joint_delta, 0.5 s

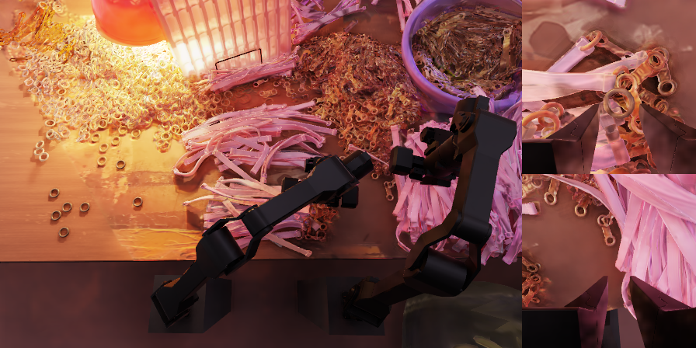R joints -24 103 98 -88 0 -10, 289 -363 163, -4 1 -100, -25 -97 0, 18. L joints -55 128 111 -70 -6 -51, 270 -127 65, 13 1 -99, -7 -100 -2, 33. Camera 45 11 879, 34 1 -94, 1 -100 0

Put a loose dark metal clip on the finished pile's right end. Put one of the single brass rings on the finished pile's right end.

R500500500500500500502 L502499552449501502501
